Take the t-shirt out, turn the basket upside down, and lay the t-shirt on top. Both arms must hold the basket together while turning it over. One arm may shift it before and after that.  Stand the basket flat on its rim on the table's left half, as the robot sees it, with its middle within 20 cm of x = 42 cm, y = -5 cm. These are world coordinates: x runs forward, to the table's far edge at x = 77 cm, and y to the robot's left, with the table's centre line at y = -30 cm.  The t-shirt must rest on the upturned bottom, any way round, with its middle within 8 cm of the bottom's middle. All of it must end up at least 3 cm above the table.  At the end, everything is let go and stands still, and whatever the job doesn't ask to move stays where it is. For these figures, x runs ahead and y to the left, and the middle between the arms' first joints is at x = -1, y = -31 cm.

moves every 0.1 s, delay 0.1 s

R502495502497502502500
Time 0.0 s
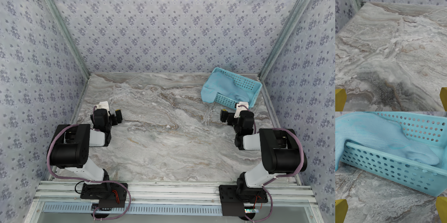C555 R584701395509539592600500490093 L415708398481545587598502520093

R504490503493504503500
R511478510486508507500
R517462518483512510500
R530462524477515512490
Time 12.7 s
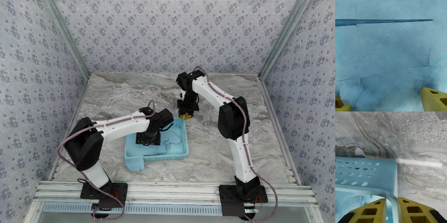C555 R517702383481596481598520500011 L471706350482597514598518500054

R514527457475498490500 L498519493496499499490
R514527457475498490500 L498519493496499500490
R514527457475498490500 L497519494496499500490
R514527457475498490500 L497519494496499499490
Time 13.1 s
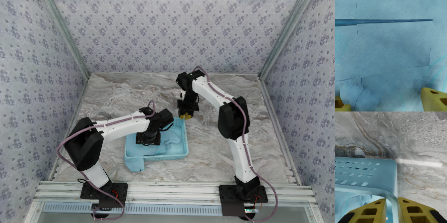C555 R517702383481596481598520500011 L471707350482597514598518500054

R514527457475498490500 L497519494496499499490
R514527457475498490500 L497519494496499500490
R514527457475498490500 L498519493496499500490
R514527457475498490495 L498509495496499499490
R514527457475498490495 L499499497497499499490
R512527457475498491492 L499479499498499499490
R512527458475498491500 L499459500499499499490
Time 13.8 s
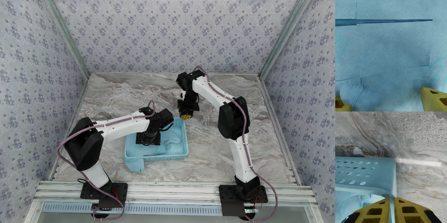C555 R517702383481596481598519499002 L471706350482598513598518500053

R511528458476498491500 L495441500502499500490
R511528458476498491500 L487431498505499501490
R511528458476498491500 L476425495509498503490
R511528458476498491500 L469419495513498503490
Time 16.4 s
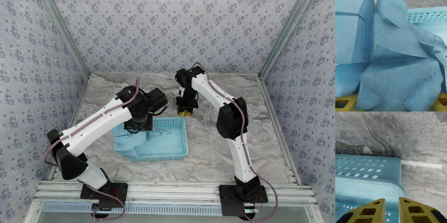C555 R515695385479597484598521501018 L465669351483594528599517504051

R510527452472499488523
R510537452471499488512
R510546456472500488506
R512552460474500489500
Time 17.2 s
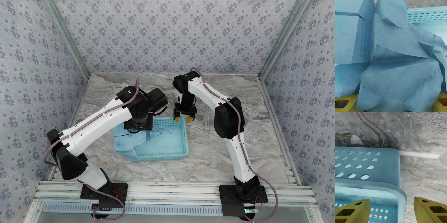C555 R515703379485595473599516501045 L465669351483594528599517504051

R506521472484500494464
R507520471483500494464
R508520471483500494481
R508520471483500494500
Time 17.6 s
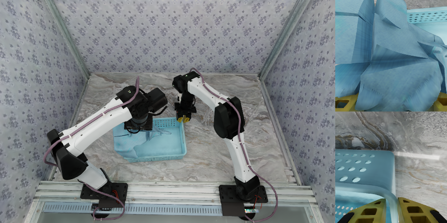C555 R514704379484595474599517501011 L465669351483594528599517504051

R508519472483500494500
R509517475485500493500
R509512481489500493500
R510508485492500494500
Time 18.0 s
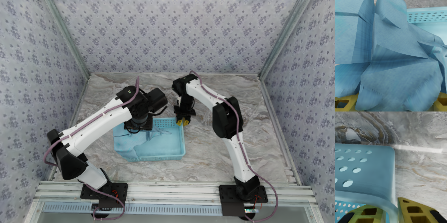C555 R514708375484593466599516500011 L465669351483594528599517504051

R510501490495500495500
R510497494497501496500
R509496496498501496500
R508496497498501497500
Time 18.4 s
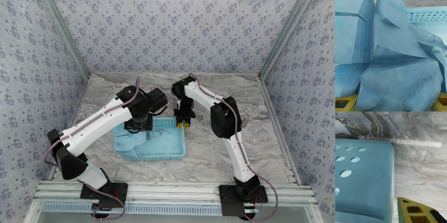C555 R514710373486591461599515499011 L466669351483594528599517504051

R507497498
R505497499
R502498500
R502498501
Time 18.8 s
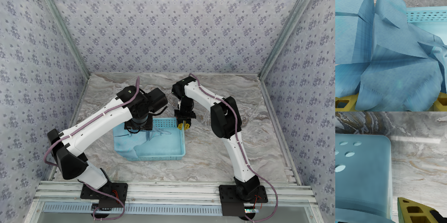C555 R515709371488590459599513499011 L466669351483594528598517504050

R501498501
R501498501
R501498501 L493499500
R501499501 L487497500
R500499501501500500494 L469493498
R500499501501499500494 L452489496
R500498501501500500492 L433490492
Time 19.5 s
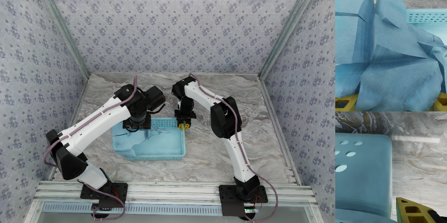C555 R515709371488590459599512499008 L464668352483595528598517506050

R500498501501500500492 L425495488500505501490
R500499501501500500493 L424510486498506503490
L429521487497509503490
L438534489496510504490
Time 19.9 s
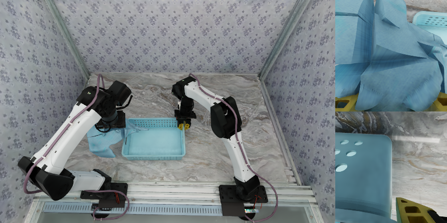C555 R515709371488590459599512499007 L440665351481594528598515513050

L445540493497511505490
L451547496497511507490
L453551498497510509490
L454551500498510510490
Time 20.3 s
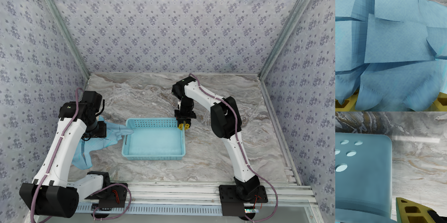C555 R515709371488590459599512499007 L418677346476595520597521514050

L454548501499509510490
L452542502501509509490
L451538503503509508490
L456532504504509506490
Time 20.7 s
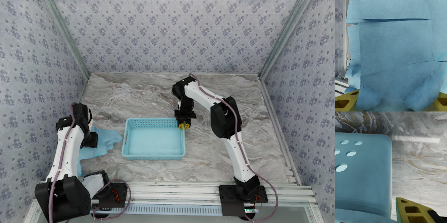C555 R515709371488590459599512499007 L401695342470595512595529512050

L462528506505510504490
L473521509506511503490
L481518510505510502490
L491512509504509502490
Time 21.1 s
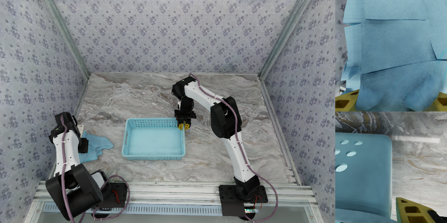C555 R515709371488590459599512499007 L389702340466593513594532512050

L497509509503508501490
L500507507503506500490
L501507505503505499490
L502507503502504499490
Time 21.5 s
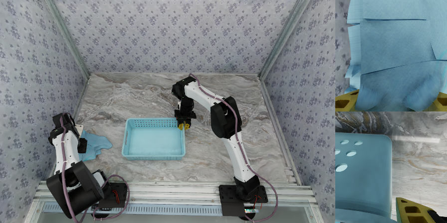C555 R515709371488590459599512499007 L386703342465592516594534508050

L502507503502503499490
L503506502502503499490
L503506501
L505505500
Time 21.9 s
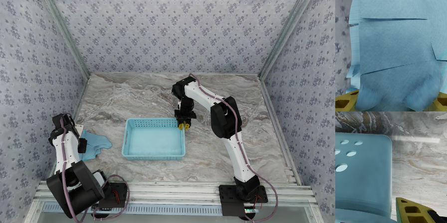C555 R515709371488590459599512499007 L386704343464592518593535507050

L505505499
L506505499
L506505499499500497490
L506504498499500497490
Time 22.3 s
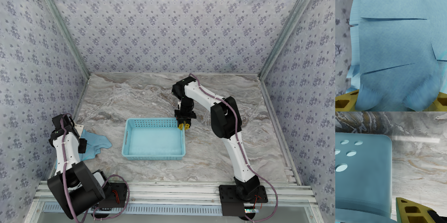C555 R515709371488590459599512499007 L385704343464591519593535506050

L506504498499500497490
L505504498499500497520
L505504498499500497520
L505504498499500497518
L500500497
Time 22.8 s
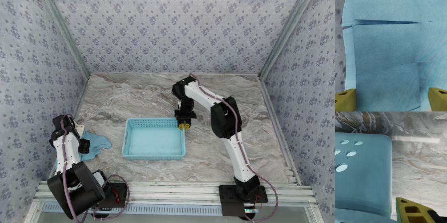C555 R515709371488590459599512499007 L387706343467592520594532505069

L498499497
L498499497
L498493498499499501510
L498487498499499501510
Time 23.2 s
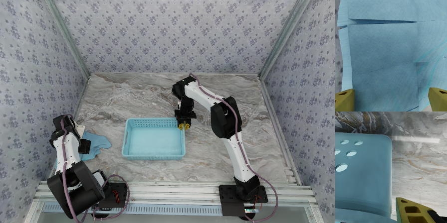C555 R515709371488590459599512499007 L387706343468593520595532505071

L498468501499499502510
L497449505501499503505
L506438512500499501500
L519440514496499497500
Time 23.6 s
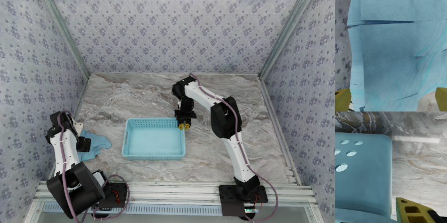C555 R515709371488590459599512499007 L388698344469593519595531505083

L542460517488499491488
L557477518483497487488
L568494519479495484484
L571501519479492484490
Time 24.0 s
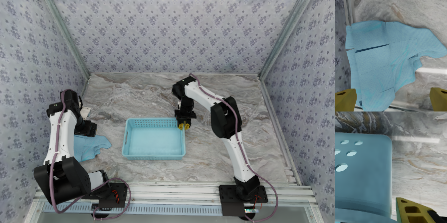C555 R515709371488590459599512499007 L402686354480597513598521495070

L572506523480491483487
L575509526480492482492
L571510527482492482490
L567510526483493483494
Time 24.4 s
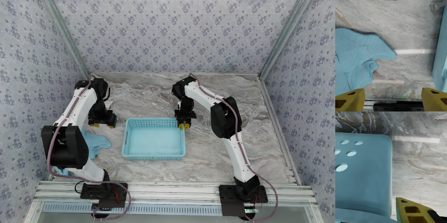C555 R515709371488590459599512499007 L423689362493599493600507493055

L551505516487494486494
L538501510490495489500
L522496500493496493500
L512494497495497496500
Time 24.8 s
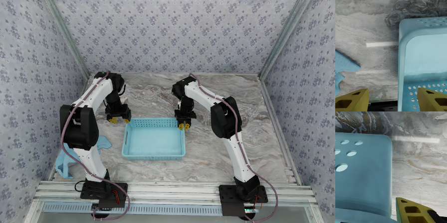C555 R515709371488590459599512499007 L441694371508597479600491497047

L507494495496498498500
L505495496496499499500
L504495497497500500500
L503496497
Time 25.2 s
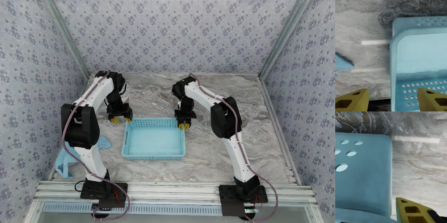C555 R515709371488590459599512499007 L443693371511597477599489500047

L501498497
L500499498
hold
hold
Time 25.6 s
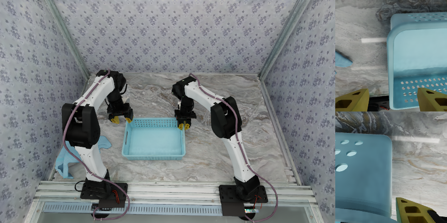C555 R515709371488590459599512499007 L443692370511596475599489500047

hold
hold
L500505501497500500500
L501510501494501500500
L503520502489501500500
